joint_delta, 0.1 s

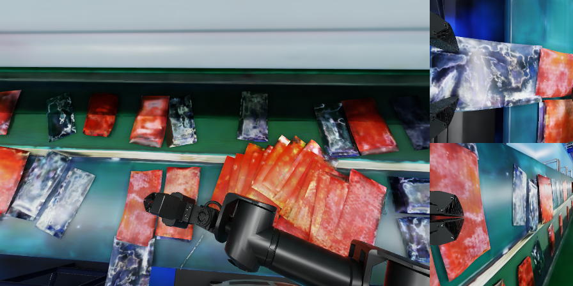R joints -12 -5 72 -85 -5 20 8, 208 301 29, 19 85 -49, 98 -21 0, 0. L joints 92 22 4 -116 22 -11 7, -71 322 13, 49 0 -87, 0 -100 1, 69. Camera 153 53 645, 38 8 -92, 6 -100 -6

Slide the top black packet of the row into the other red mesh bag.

R501499501501500506501500 L498504506490503510502459
